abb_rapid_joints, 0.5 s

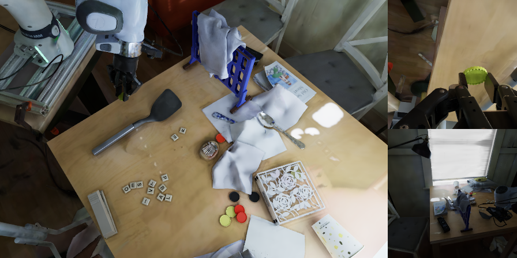R joints -10 6 -3 -154 -49 146 142, 350 -137 74, -15 -40 -91, 94 -34 -1, 30. Camera 727 -548 820, -13 43 -89, 96 29 0
MoveAbsJ [-10.0,6.0,-2.7,-153.7,-49.0,146.4,142.3], vmax, fine, tool0;
g_MoveTo 30.2;

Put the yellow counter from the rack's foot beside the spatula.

MoveAbsJ [-9.6,16.9,-10.3,-150.1,-61.1,154.9,149.3], vmax, fine, tool0;
g_MoveTo 0.3;
